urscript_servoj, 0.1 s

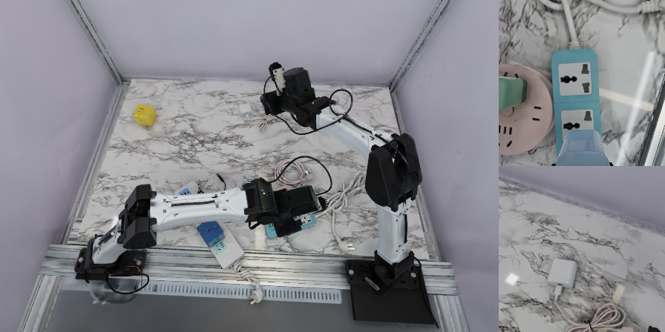R joints 33 123 102 -13 1 6, 517 -70 180, 70 43 -56, 48 -88 -8, 71. L joints -78 132 122 -57 -5 -4, 124 -132 116, 17 -37 -91, -95 -30 -5, 26. Camera -114 -29 872, 47 3 -88, 4 -100 -1
servoj([0.5794, 2.1451, 1.7744, -0.2279, 0.0170, 0.1107]) # right
rq_move(65) # right
servoj([-1.3583, 2.3083, 2.1328, -0.9900, -0.0806, -0.0751]) # left
rq_move(184) # left

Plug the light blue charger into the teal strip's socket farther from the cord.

servoj([0.5828, 2.1485, 1.7503, -0.1794, 0.0326, 0.0936]) # right
rq_move(64) # right
servoj([-1.3462, 2.2980, 2.0657, -0.9206, -0.0322, -0.0918]) # left
rq_move(255) # left
